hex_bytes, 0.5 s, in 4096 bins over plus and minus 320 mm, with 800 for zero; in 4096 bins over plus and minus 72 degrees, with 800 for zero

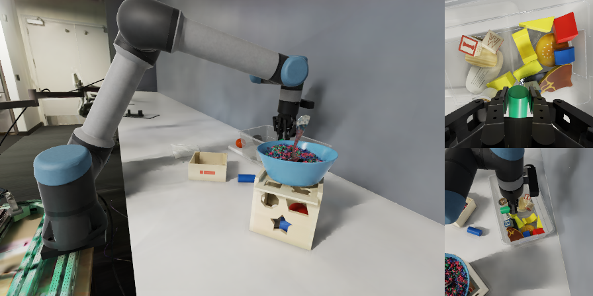R 246 227 808, -1 100 6, 44 6 -90, 27. Camera 355, 1 32 95, 100 -5 0

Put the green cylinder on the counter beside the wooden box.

7526E069C7EC7D07C2FEB
